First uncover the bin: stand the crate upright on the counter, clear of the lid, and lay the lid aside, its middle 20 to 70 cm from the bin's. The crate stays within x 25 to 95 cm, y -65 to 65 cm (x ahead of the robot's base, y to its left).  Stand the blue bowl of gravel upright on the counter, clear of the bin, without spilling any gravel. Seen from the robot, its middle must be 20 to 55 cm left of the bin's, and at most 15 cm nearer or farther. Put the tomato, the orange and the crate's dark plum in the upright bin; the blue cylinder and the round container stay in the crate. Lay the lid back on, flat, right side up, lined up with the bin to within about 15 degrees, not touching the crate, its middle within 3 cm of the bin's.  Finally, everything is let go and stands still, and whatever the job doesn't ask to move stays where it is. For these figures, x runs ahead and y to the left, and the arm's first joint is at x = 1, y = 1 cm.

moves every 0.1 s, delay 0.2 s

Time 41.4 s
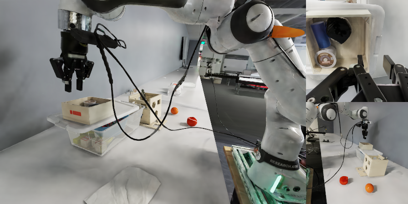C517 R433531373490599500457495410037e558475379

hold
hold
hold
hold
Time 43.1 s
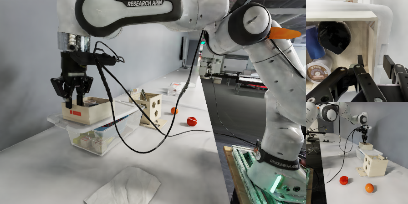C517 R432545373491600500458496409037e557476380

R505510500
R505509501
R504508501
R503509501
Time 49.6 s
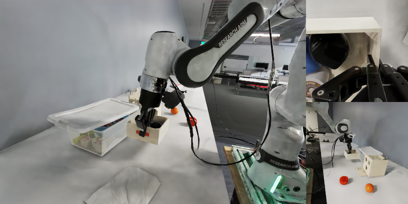C517 R492570375486599503461497408005e603447372

R505517506502503501495
R505513506502503501495
R505511505502503502495
R505510505502503502495
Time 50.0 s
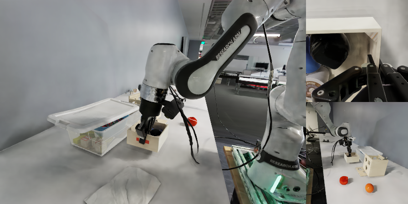C517 R493577375486599503461497408005e599448374

R506509505502503501495
R506509506502503501495
R506508506502503501495
R505508506502503501495
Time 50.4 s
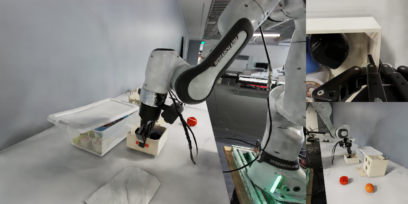C517 R492581375486599503461497408005e597449375

R506505506502503501495
R506502506502503501495
R506501506502503501495
R506501506502503501495
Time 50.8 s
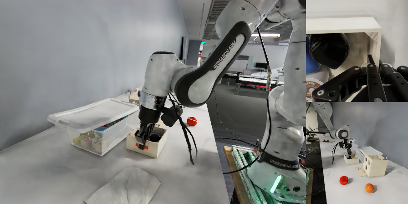C517 R492583375486599503461498408005e595449376

R506501506502503501529
R506501505501503501529
R506501505501502501527
R506500504501502501518
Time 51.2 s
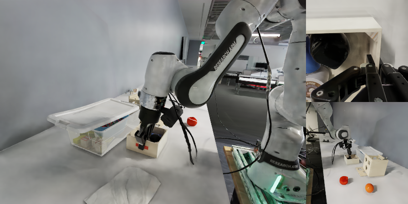C517 R492583375486599504461498408012e595449376

R505499503501501500509
R503497502
R502496501
R502496501
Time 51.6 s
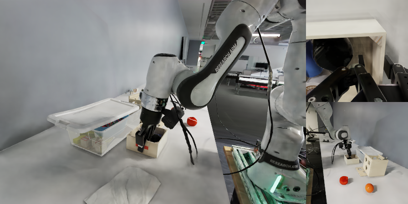C517 R493584376485599505459498409035e595449376

R502498500
hold
hold
hold
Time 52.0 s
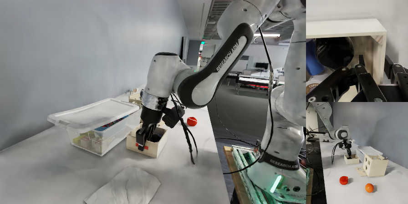C517 R494583377485599505459499409034e596449375

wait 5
R500488500
R500476500
R498465501501496500500
R496457501503492499500
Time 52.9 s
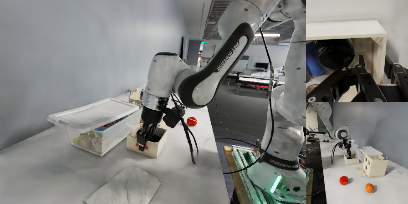C517 R494582377485599506459499409034e597449375

R492459504505485498500
R488463507507480497500
R484470509508476496500
R481475512509475496500
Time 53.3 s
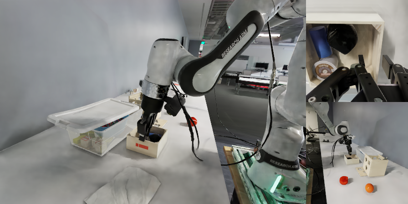C517 R493572378486599509466504406034e603447372

R480478513509474495505
R479480514509474495505
R478481514509473495500
R477482513509473495500
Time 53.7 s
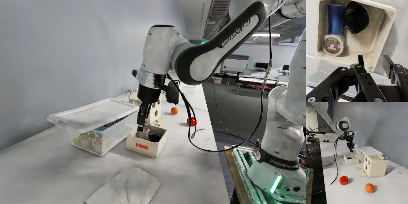C517 R490563381487598515489513402037e605447372

R477484513509473495500
R476485513509473495500
R476486513509473495500
R475486512509473494500
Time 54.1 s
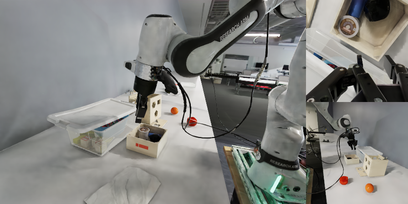C517 R485556385486597522515524404039e604447372

R475486512510473494500
R474486512510473494500
R474486513509473494500
R473486513509473494500
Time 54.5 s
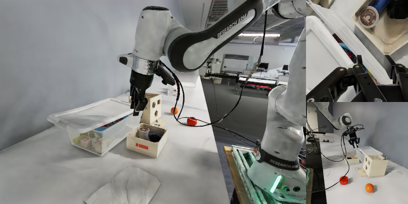C517 R481551389484595528539532414039e604447372

R472485514509473495500
R472485514509473495500
R471486515509474495500
R470486515509475495500
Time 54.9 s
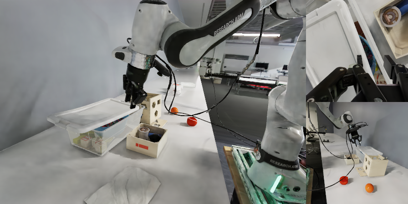C517 R475545393480592533561538430039e602447373

R473491512507480496500
R476495509504485497500
R480499507502489498500
R483502505501492498500
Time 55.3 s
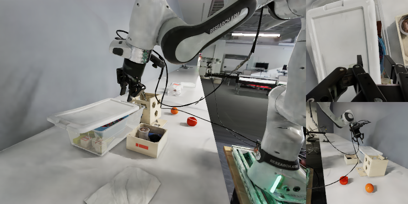C517 R470540397477590537575541448039e601447374

R485503503501495499500
R487504502500496499500
R488504501500497500500
R488503501500497500500
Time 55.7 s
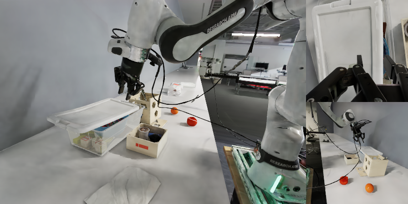C517 R469539398476590537579540453039e600448374

R488503501500497500500
R489503501
R492503500
R494502499
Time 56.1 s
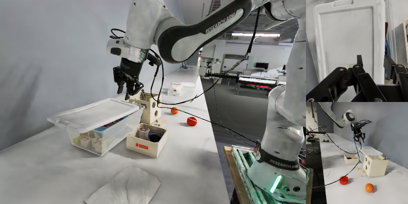C517 R467539398476590538579540454039e599448375

R497500498
R499499498
hold
hold
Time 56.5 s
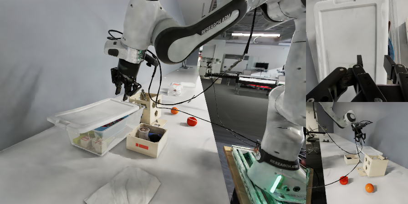C517 R466540398476590537580540455039e597449375

hold
R502500501
R502500500
R502500500
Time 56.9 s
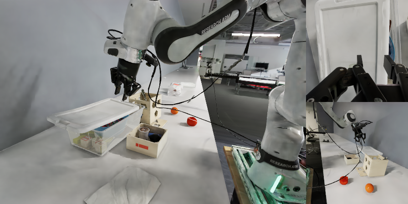C517 R465540398475590537580540455039e597449375

R502500500
R502500500
R502500500
R502508495497499501500
R501516491494497503500
R501528484490495504500
R502535481488495505500
R503532483489496504500
R501530487490497503500
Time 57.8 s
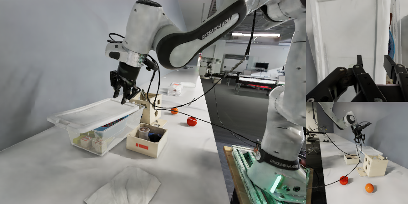C517 R464544395471590531580541457039e597449376

R499526490492498503500
R496524493493498502500
R496520495494499501500
R495517498496499500500
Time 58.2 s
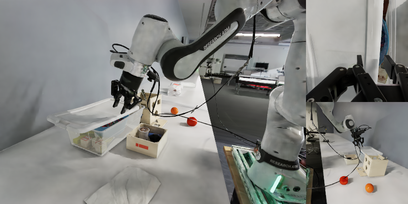C517 R465552391466591523580541457039e597449376

R494515500497500500500
R494513501
R494513502
R493512503
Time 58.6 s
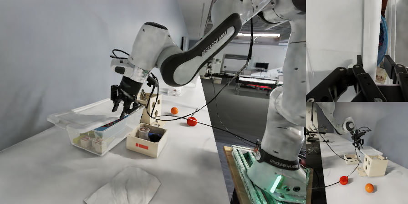C517 R464557390465591520580541457039e595450377

R493512503
R493511503
R494509502
R495509501
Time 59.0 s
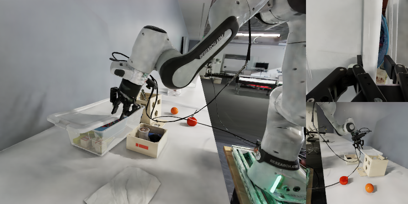C517 R463559391464591519581541457039e593450378

R495509501
R495509501
R495509501
R496508501
R497507499
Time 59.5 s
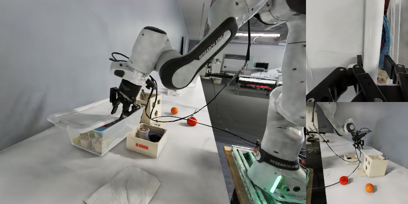C517 R463559391464591519581541457039e592450379

R499504498
R500501497
R502498498
R502497499
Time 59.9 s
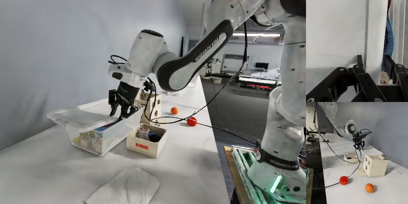C517 R462562391465592519580540456039e590451380

R503497499
R503497500
R503497500
R503497500
R503497500
R503497500
R503498501
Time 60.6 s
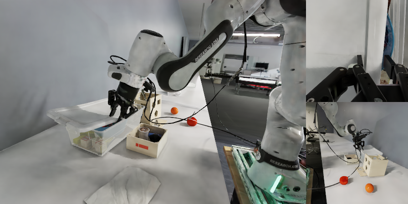C517 R461562391465592518580540456039e590451380

R503498501
R503499502
R502499502500500500461
R502500501500500500461
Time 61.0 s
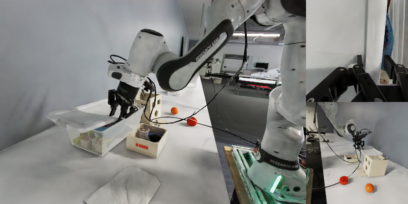C517 R462561391465592519580540456039e590451379

R502500501500500500465
R502502501499500500471
R500503500499500500472
R500503500499500500472
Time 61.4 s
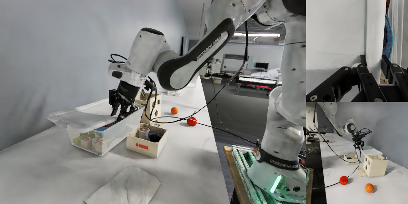C517 R462560391465592519580540456028e591451379

R500503500
R500503500
R500503500
R500503500
R500503500
R500503500
R500503500
R500503500
R500502500
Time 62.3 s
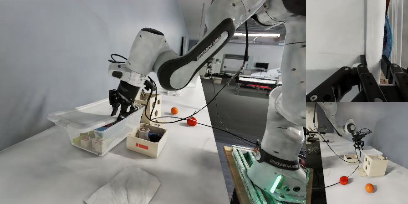C517 R462560391465592519580540455028e591451379

R500502500
R500502500
R500502500
R500502500
R500502500
R500502500
R500502500
R500502500
R500502500
R500502500
R500502500
R500502500
R500502500
R500502500
R500502500
R500502500
R500502500
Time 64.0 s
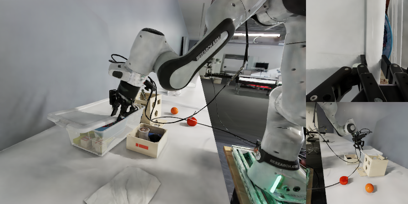C517 R462561391465592519580540455028e591451379

R500494500
R500485500
R500476500
R500467500
R506459493
R510452486503498501490
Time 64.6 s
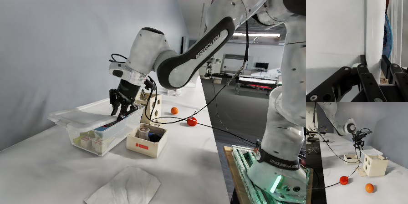C517 R462560391465592517580539454028e592451379

R518453476503498501490
R526457469504498502490
R525466473504498501490
R529471471503498502490
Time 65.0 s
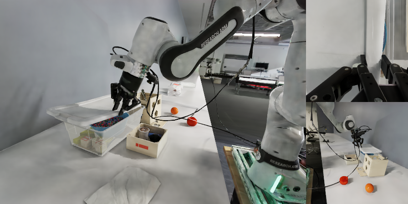C517 R465553387465592516580538454028e597449376

R531474469503499502490
R526477473503499502490
R528478470503499502490
R529478468502500503490
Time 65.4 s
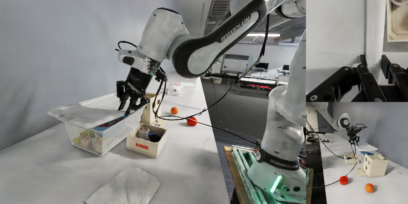C517 R473549379465592516582539457028e606447371

R525479472502500503490
R527480470502500503490
R529480468502500503490
R525481472502501503490
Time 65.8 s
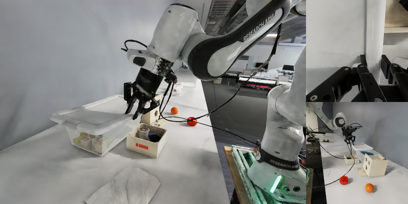C517 R481549370465592516582539459028e614446367

R527482469502500503490
R528483467502500504490
R524483471502500504490
R526484469502500504490
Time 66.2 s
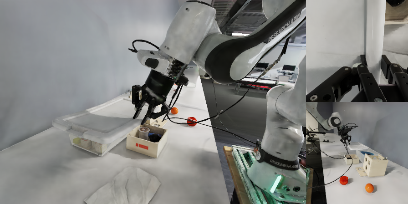C517 R489549361464592516583539460028e622446364

R527484468502500504490
R523484471502501504490
R525485469502500504490
R527486467502500504490
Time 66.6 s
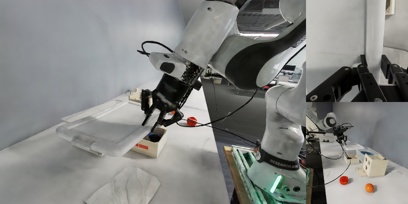C517 R497550353463592516583540461028e629446362

R523486471502500504490
R525487469502500504490
R526488467502500504490
R523488471502500504490
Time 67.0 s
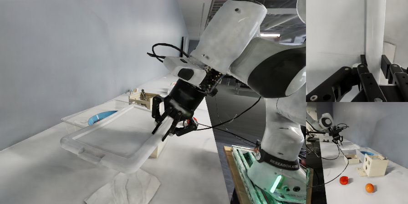C517 R504552344462591516583541463028e635447361

R524489468501500504490
R526490466501500504490
R522489470501500504490
R524490468501500504490
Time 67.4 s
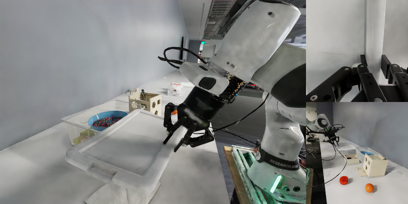C517 R512554336462591516584541464028e641449360

R525491466501500505490
R521490470501500504490
R523492467502500505490
R524493466501500505490
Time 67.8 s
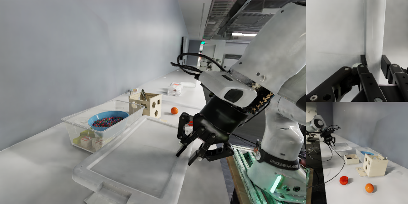C517 R520557328461591515584542465028e645450360

R521493469501500504490
R523494467501499504490
R524496465501499504490
R520494468501500504490
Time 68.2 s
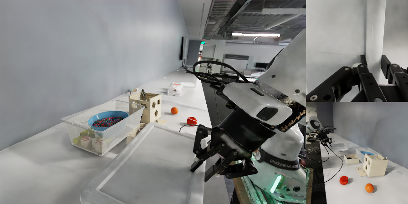C517 R527560320460590516584543466028e648451359

R522497466501500504490
R523499464500499504490
R520498467500499504490
R522502464500499504490
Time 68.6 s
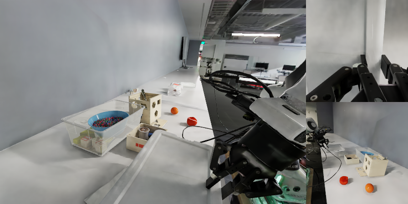C517 R534564312459590516584544468028e650452359

R523506462500499504490
R518504466499499503490
R515507466499499503490
R512510466498499503490
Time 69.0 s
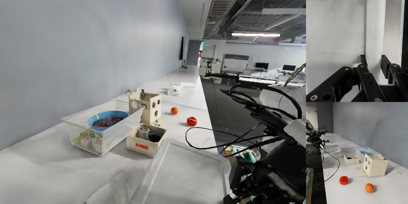C517 R542568306458589517584546469028e651452357

R510515465498499503490
R508517465498498503490
R503509469498498503490
R499508472497498503490
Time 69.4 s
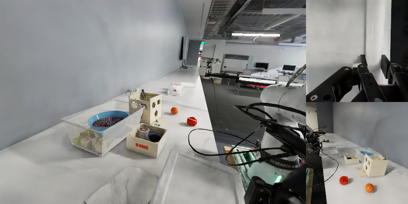C517 R548575301457589518583546470028e650453354

R496506474497498503490
R495506476497498503490
R495505477497498502490
R495503477497498502490
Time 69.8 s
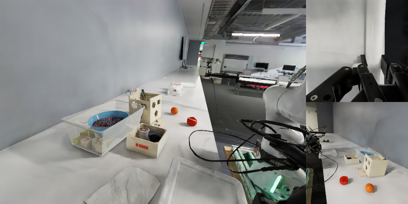C517 R549581300457588518583547470028e647453350

R495501477497498503490
R495498477497498503490
R495497477497498503490
R495497478498498503490
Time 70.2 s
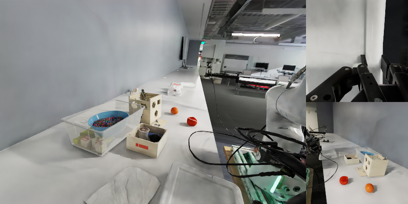C517 R549585299457589518583546470028e644453347

R495498478498498503490
R496496478498498503490
R496495478497498502490
R498495480497498502490
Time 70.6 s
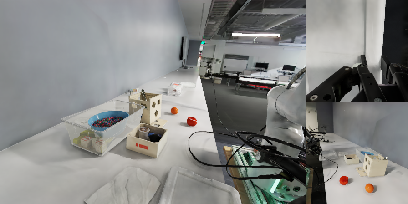C517 R549587299457588518583547470027e643454345

R498495480497498502490
R498495481497498502490
R499495481497498502515
R499495481497498502515
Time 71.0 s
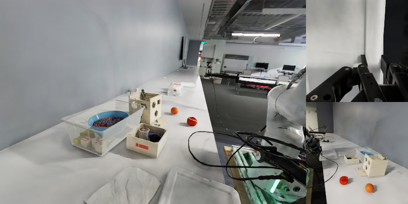C517 R548587299456588518583547470027e643454344

R499495481497498502515
R498494481497498502508
R498494483
R498494487
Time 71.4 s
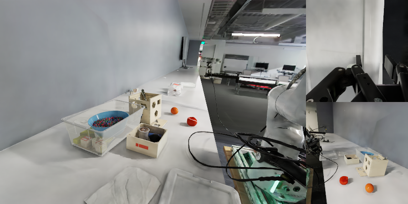C517 R549587298456588517583547470042e643454344

R498496492
R499498497
hold
hold
